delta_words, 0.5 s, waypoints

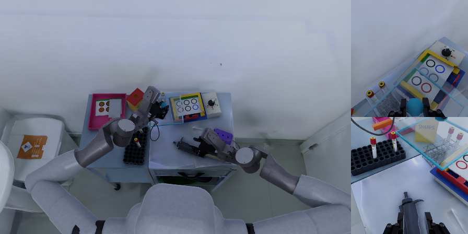R 80 1022 326, -70 57 42, 51 1 86, 31. L -49 946 469, 53 54 65, 78 0 -63, 24. Camera 1134, 0 92 40, 100 0 0

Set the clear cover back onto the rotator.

R right 0 tipaway 0 open 1 L right 94 up 9 away 37 tipaway 2 ccw 4 tipright 2 close 24
